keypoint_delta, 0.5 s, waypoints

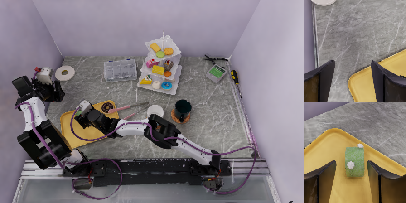R -352 878 440, -83 20 52, 53 0 84, 55. L -461 781 516, 8 58 81, 100 -1 -10, 60. Camera 944, 2 86 52, 100 -2 0

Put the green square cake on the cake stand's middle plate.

R499530503499500499505500505 L500500501505501498496502499
